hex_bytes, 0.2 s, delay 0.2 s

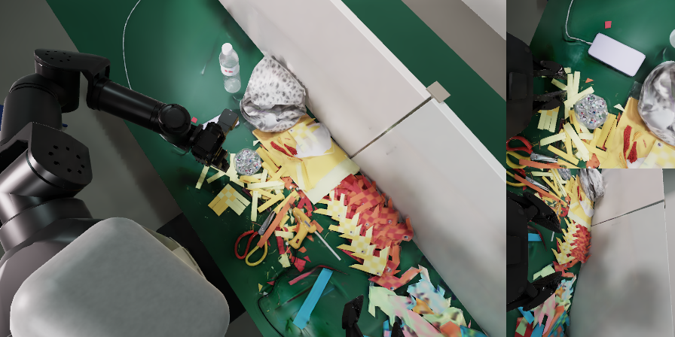R 307 699 -175, 50 58 64, 79 1 -62, 92. L -122 896 226, 1 100 0, 87 -1 -49, 28. Camera 940, 0 97 24, 100 0 0

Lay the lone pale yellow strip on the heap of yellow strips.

8008008008008008000007A37858057F780377AB27
